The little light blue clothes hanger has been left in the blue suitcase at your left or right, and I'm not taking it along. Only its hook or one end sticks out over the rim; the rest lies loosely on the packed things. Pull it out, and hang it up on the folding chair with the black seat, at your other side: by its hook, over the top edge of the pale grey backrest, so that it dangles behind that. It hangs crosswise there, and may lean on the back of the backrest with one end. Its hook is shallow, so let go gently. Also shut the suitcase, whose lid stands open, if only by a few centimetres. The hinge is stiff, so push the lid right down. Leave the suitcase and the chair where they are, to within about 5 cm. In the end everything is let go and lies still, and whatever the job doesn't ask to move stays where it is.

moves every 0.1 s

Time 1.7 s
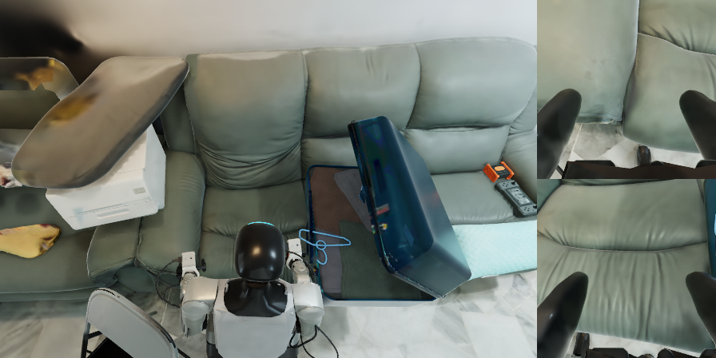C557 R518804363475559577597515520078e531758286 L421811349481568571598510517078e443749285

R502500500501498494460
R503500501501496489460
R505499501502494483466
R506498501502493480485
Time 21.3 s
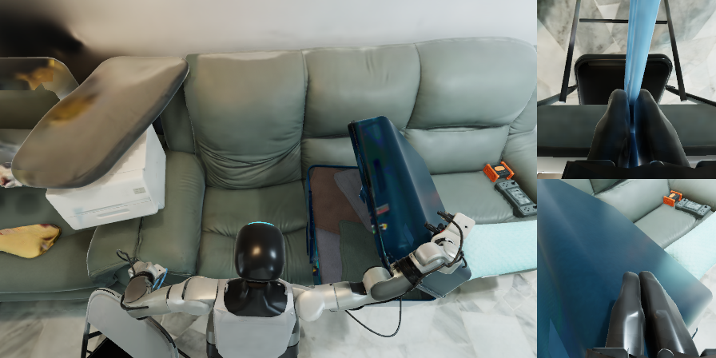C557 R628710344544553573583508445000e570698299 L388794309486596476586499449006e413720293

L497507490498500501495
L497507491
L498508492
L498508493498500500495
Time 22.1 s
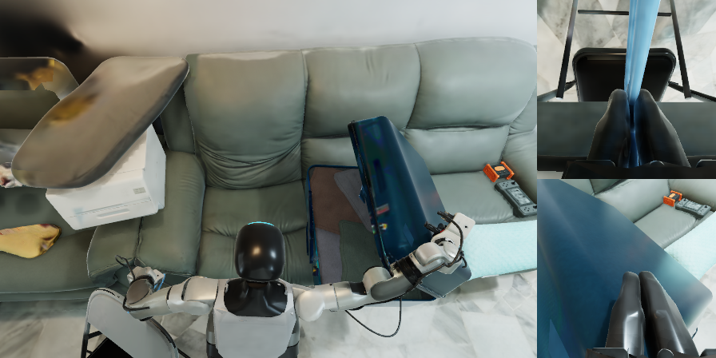C557 R628710344544553573583508445000e570698299 L386797305484595473586500449006e414723293

L502503498
L502502498
L502502498
L501501499
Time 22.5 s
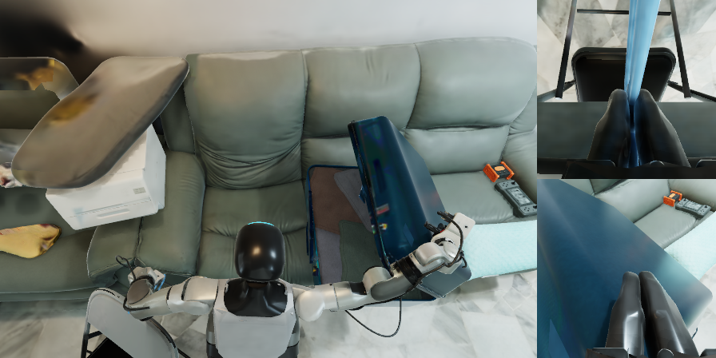C557 R628710344544553573583507445000e570698299 L386798305484595473586500449006e414723293

hold
hold
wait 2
L501503499
L500505499499500500495
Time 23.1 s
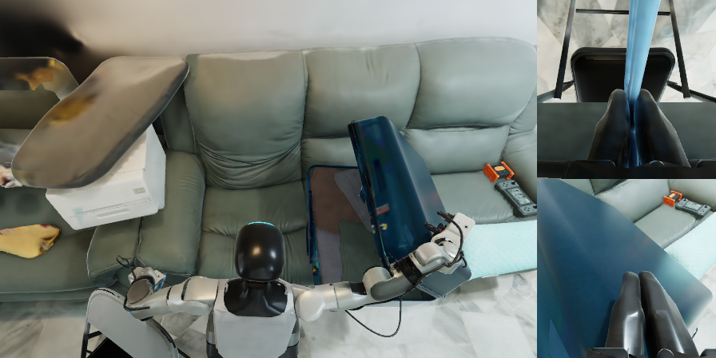C557 R628710344544553573583507445000e570698299 L387799305485595473586499449006e414724293

L500506500
L498506499
L499506498498501500495
L499506498
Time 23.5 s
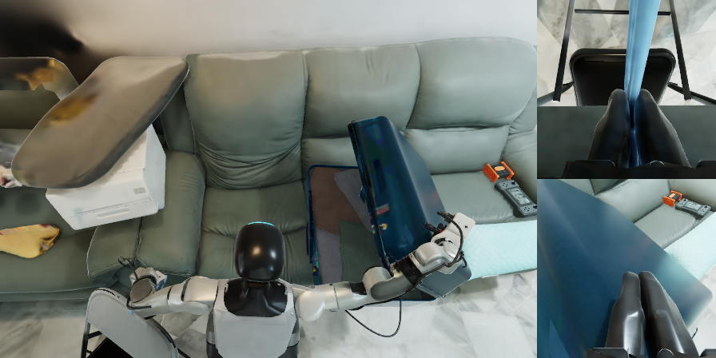C557 R628710344544553573583507445000e570698299 L387801305484595472586499449006e415726294

L499506498
L499507498
L499507499499501501495
L499506499498501501495
